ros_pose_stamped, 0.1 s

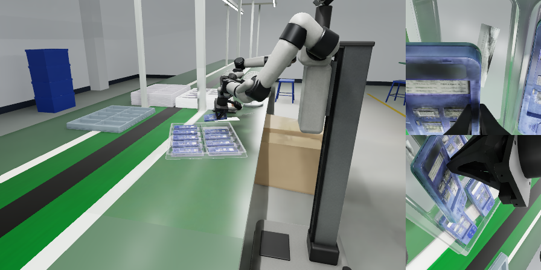R 429 -280 188, 23 73 -64, 15 62 77, 89. L 439 -180 75, 24 -28 -93, -28 90 -34, 5. Camera 130 1278 477, 25 -91 -32, -96 -26 0
right_pose: {position: {x: 0.4292, y: -0.2800, z: 0.1881}, orientation: {x: 0.119, y: 0.898, z: 0.417, w: 0.074}}
right_gripper: {position: 0.0889}
left_pose: {position: {x: 0.4393, y: -0.1796, z: 0.0754}, orientation: {x: -0.162, y: 0.969, z: -0.158, w: 0.096}}
left_gripper: {position: 0.0052}

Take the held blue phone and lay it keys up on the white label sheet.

right_pose: {position: {x: 0.4281, y: -0.2630, z: 0.1785}, orientation: {x: 0.141, y: 0.878, z: 0.453, w: 0.059}}
left_pose: {position: {x: 0.4292, y: -0.1628, z: 0.0819}, orientation: {x: -0.182, y: 0.953, z: -0.231, w: 0.075}}
left_gripper: {position: 0.0000}
